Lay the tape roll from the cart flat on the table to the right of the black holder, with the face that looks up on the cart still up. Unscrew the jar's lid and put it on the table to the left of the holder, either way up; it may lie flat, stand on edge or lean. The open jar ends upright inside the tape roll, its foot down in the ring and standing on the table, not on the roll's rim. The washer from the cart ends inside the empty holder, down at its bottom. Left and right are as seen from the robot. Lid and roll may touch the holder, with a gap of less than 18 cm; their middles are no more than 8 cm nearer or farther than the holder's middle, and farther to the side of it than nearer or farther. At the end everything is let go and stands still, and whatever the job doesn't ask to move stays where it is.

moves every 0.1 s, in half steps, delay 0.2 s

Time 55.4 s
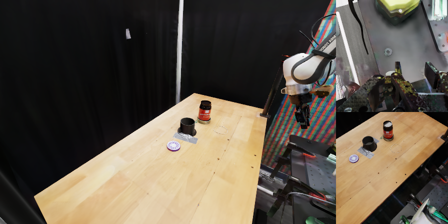C528 R675597388527589463419500441041e667443343

R552552502491502495500
R542548505491502495500
R536544505493502496500
R532540506493502496500
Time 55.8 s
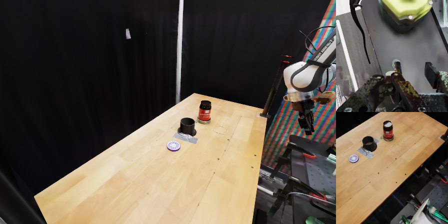C528 R681604386530586458418500443041e664446351

R528536505494502498500
R525530506
R523526507496502501500
R521524507
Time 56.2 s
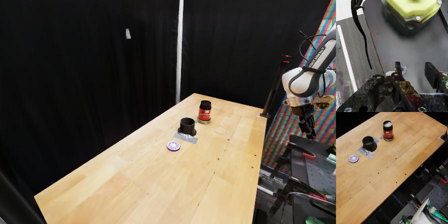C528 R685609384532584456418501443041e661450357

R519524506496502501500
R517524506
R515520507
R511514510
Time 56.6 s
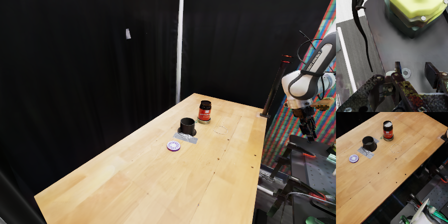C528 R687612384533583455418501443041e660452360

R509510511
R507508511
R507508511
R506508508
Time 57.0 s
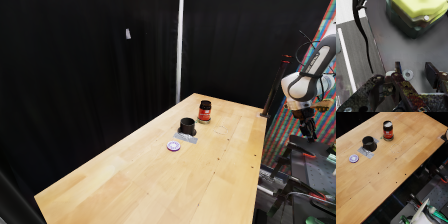C528 R688613384534582454418501443041e659453362

R504506508
R503506505
R501504503
hold
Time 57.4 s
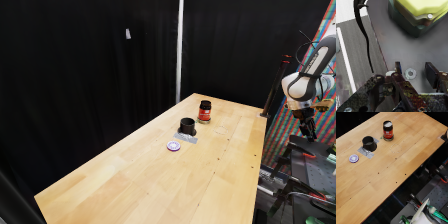C528 R688613385532583454418500443041e659453363

hold
hold
hold
hold
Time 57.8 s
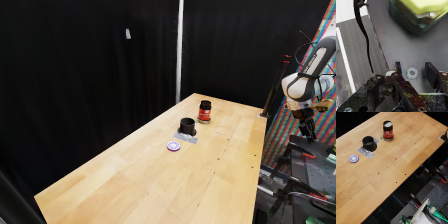C528 R689614385532583453417500444041e659454363

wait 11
R496504499500502500491
R494510498500502500492
R494510498501500498493
R497514497
R497516497
R497518495
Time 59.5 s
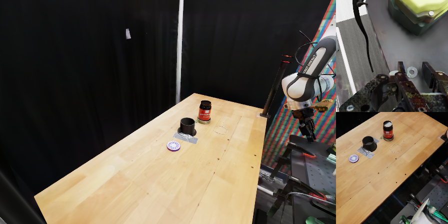C528 R688614385531583454417500444032e659454364

R497518495
R497518495
R497516495
R499514496
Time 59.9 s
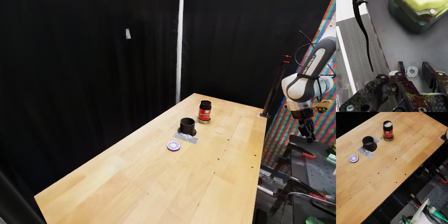C528 R688615385531583454417500444032e659454364

R499512497
R499512497
R497512497
R497512497
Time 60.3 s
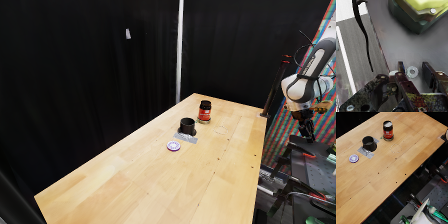C528 R688616385532583454417500444032e658455365

R499512497
R500508500
R499506502
R499504502499502497468
R499504502499502497468
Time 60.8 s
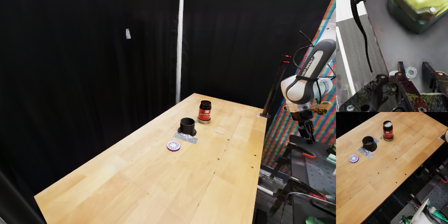C528 R688617384532583454418500443032e658456365

R499504502498502499470
R503504503501502498480
R503504503501502498483
R503504503501502498483
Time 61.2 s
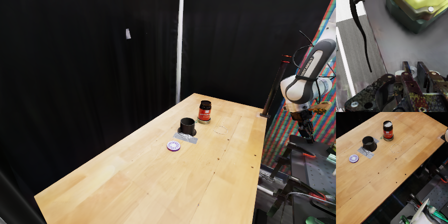C528 R688617384532582453417500444018e658455365

R503504503501502498483
R503504503
R503504503
R503504503
R503504503
R503504503
R503504503
R503504503
R503504503
R503504503
R503504503
R503504503
R503504503
R485464514506500502490
R466424527511498506490
R439390533516496509490
R419364528519494513490
R413374509517494512490
R413396490515494511490
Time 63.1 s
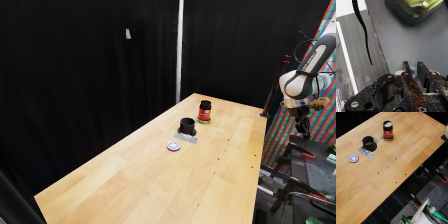C528 R682611389530585457418500442018e660452359

R415418477512494508490
R415440470510494508490
R414452468508496507490
R412460467506496506490
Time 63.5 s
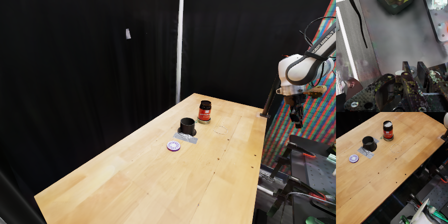C528 R668597392526590466420500440018e665444344

R440468472505498504490
R439468474505498504490
R435468474504498506490
R423464473506498506490
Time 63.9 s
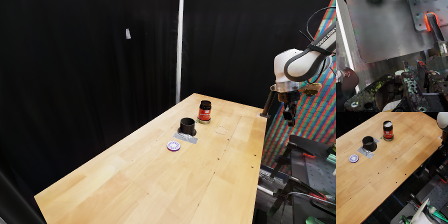C528 R655594389525592470422501437018e666442337

R442468477505498504490
R440468476505498504490
R435468479504498506490
R423466477506498506490
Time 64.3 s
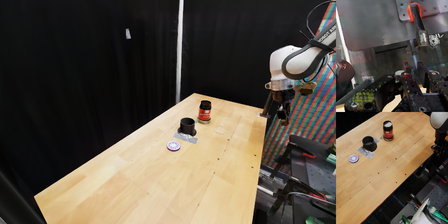C528 R644591387523594474423500436018e666441334

R442470483505498504490
R437470488505498504490
R432470490507498504490
R418470492506496506490
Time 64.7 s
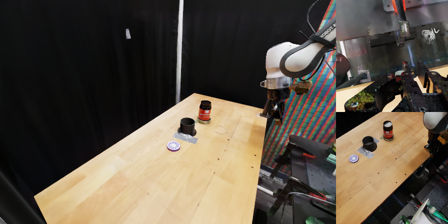C528 R634589385521595476424500435018e666441332

R437474494505498504490
R434478495507498504490
R429480498507498504490
R417482498506496506490
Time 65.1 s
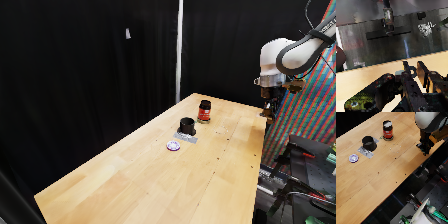C528 R622586383518596480426500433018e665441331

R435486500505496504490
R430492502505496504490
R425496505507498504490
R412498505506498506490
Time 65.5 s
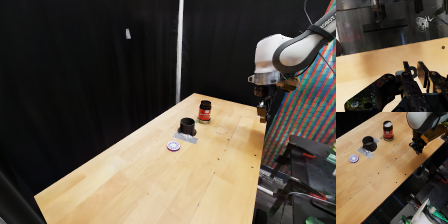C528 R611584382516597483428500431018e663441330

R433498505505498504490
R429498506505496504490
R424498509505496504490
R409498508506496506490
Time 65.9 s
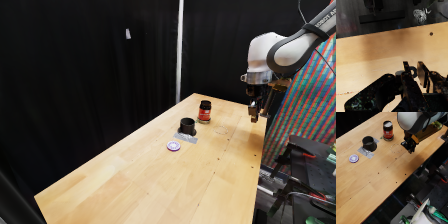C528 R600584382513598486429499429018e659442331

R430498507505498504490
R429500506505498504490
R422500508505498504490
R411498509506496506490
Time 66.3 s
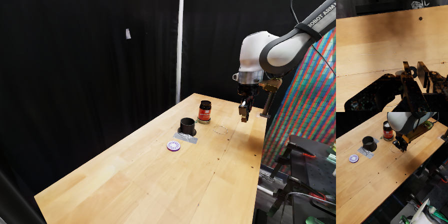C528 R589583382510599490431499428018e655443333

R430498509505498504490
R427500510505496504490
R422500514505496504490
R410498517507496504490
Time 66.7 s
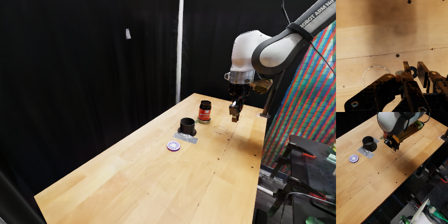C528 R577583382507599492432499426018e650445335

R432500516507496504490
R429504523508496502490
R427506531508496502490
R414506539508496502490
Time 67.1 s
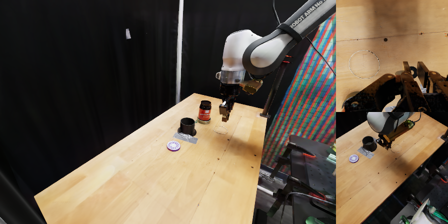C528 R566583382504600494434498425018e645447337

R434506535508496501490
R434510542507498498490
R431512549507498498490
R423512557507498498490
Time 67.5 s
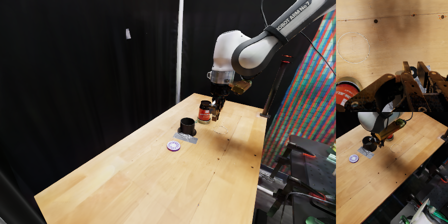C528 R555584385501600496435497424018e639450340

R442508548506498496490
R443512551506498496490
R440512556506500496490
R430512566506500496490
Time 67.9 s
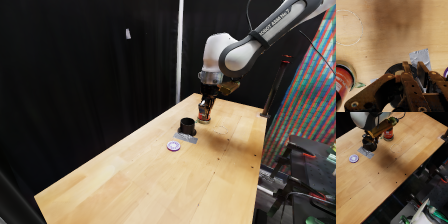C528 R545585390498600497435497424018e632455344

R448510555504498493490
R452526556504498493490
R454540557506498494490
R454546558506498494490
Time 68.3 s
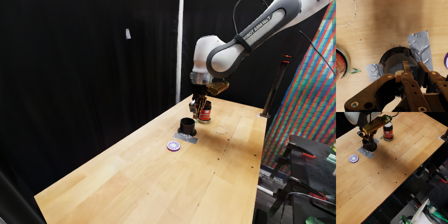C528 R535587396497600497435496424018e626461348

R467536550506498494490
R481540540506498494490
R496538532505498491490
R501536528506498494490
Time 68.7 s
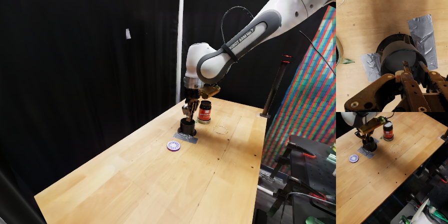C528 R528594400497600498435496424018e621469352

R504532527506498494490
R504526527508498494490
R504520527508498496490
R502518526508498496490
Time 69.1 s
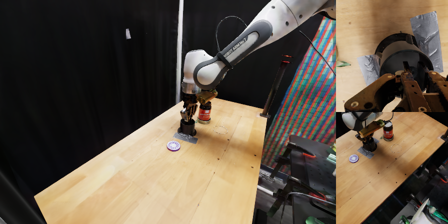C528 R528600400498600497435496424018e618473353

R502516526508500496490
R502516526508498496490
R503516524508498496490
R505510525508498496490
